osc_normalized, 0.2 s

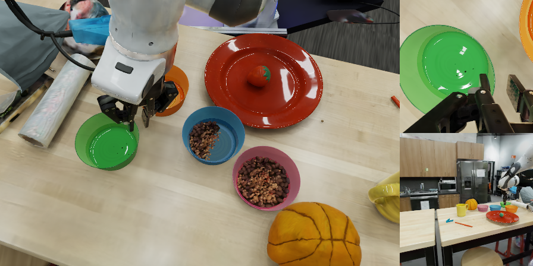R 512 -286 59, 8 -22 -97, -42 88 -24, 26. Camera 779 -169 540, -45 0 -89, 0 100 0

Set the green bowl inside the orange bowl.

[-0.001, 0.001, -0.002, -0.004, -0.005, -0.007, 0.41]
